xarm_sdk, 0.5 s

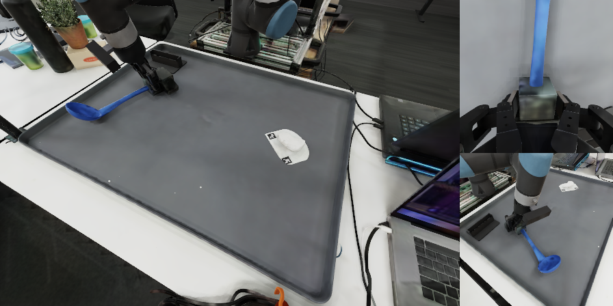R 447 -142 54, -29 -8 -95, -29 -94 17, 45. Camera 836 313 412, -54 -24 -81, -42 91 2
arm.set_servo_cartesian([447.3, -142.4, 54.1, 169.9, 14.6, -20.0])
arm.set_gripper_position(453)

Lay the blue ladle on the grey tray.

arm.set_servo_cartesian([445.4, -141.6, 50.3, 170.0, 15.0, -20.1])
arm.set_gripper_position(61)
